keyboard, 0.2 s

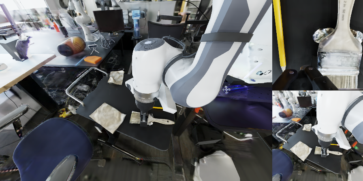R 31 423 237, 1 100 -1, -12 -1 -99, 58. Camera 437, -1 70 71, 100 2 0

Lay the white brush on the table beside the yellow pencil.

> s1 x40
